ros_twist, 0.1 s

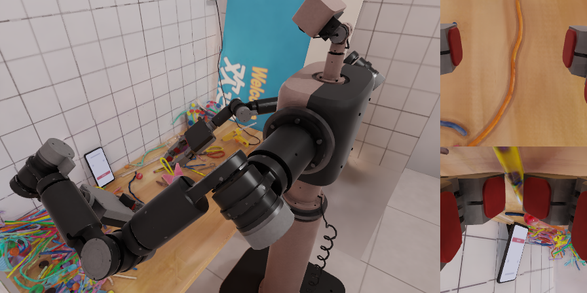R 606 58 16, 46 65 -60, -82 57 -2, 14. L 367 332 77, -10 -63 -77, -99 15 0, 106. Camera -169 702 788, 49 -67 -56, -81 -59 0

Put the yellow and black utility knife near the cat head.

right_twist: {linear: {x: -0.005, y: -0.014, z: 0.031}, angular: {x: -0.03, y: -0.01, z: 0.00}}
right_gripper: {position: 0.014}
left_twist: {linear: {x: 0.000, y: 0.000, z: 0.000}, angular: {x: 0.00, y: 0.00, z: 0.00}}
left_gripper: {position: 0.106}
